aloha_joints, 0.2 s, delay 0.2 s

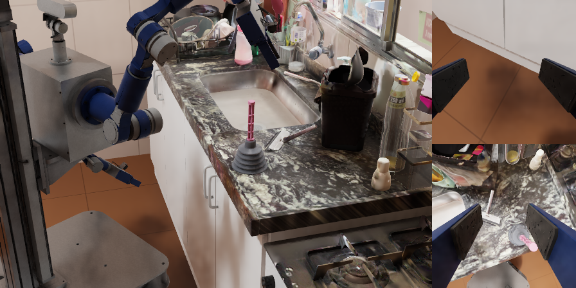R joints 83 65 96 56 -46 91 35, 383 -578 303, 34 -36 -87, -75 -66 -2, 52. L joints -103 -103 60 -30 42 -8 -10, 567 392 -581, 73 3 -68, 2 -100 -2, 86. Torso joints 335. Base. Camera -874 -1632 903, 62 63 -47, 71 -70 0
[-1.790, -1.801, 1.040, -0.528, 0.736, -0.148, -0.168, 1.00, 1.453, 1.134, 1.674, 0.975, -0.797, 1.597, 0.605, 0.60, 0.335, 0.000, 0.000, 0.000]

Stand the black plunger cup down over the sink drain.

[-1.790, -1.801, 1.040, -0.528, 0.736, -0.148, -0.168, 1.00, 1.777, 1.098, 1.639, 1.306, -0.830, 1.602, 0.614, 0.61, 0.335, 0.000, 0.000, -0.001]
